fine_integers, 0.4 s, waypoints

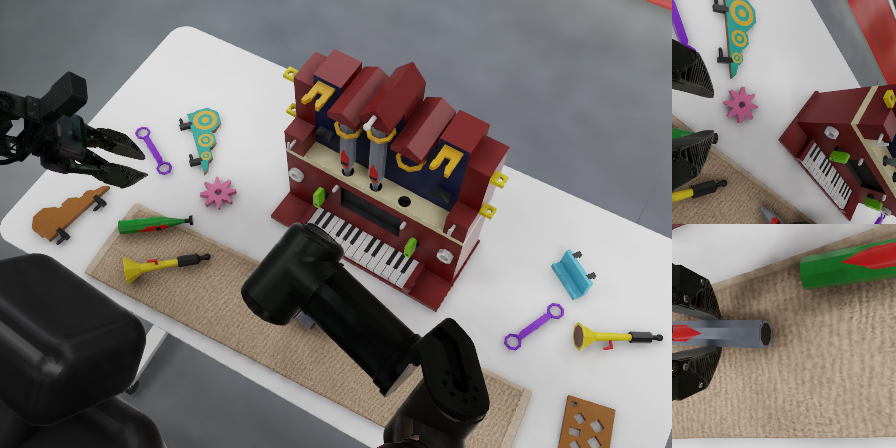R 398 -1 29, 3 23 -97, -99 14 0, 24. L 439 309 159, 48 -49 -73, -72 -69 -2, 33. Camera 5 -327 1204, 42 25 -87, 51 -86 0
39807,-129,2884,-19327,22357,2335,2384,43859,30925,15935,24716,-10614,9874,3289

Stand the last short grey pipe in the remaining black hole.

38276,-358,10824,-18725,22098,5413,1242,46294,29196,13026,23629,-15384,7838,4395
